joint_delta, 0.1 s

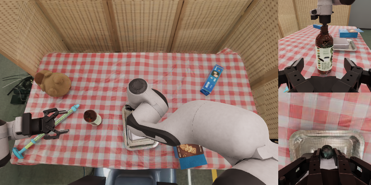R joints -19 31 42 -128 -37 145 -6, 483 -18 54, 0 0 -100, 22 -98 0, 26. L joints 52 19 -6 -141 -59 97 116, 373 323 142, 31 -92 -26, -95 -32 0, 85. Camera 267 -36 884, 36 2 -93, 8 -100 0

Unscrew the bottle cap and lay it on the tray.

R539525466517485514519474 L497501501500500502501499
